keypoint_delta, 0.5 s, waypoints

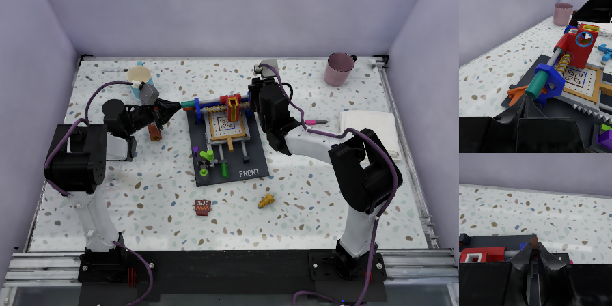R 81 791 654, -15 19 97, 99 1 15, 9. L -156 827 617, 80 0 61, 61 -1 -80, 0. Camera 949, 0 88 48, 100 0 0

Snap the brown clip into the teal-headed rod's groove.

R502506500507506499490506497 L500500500504498495504498495
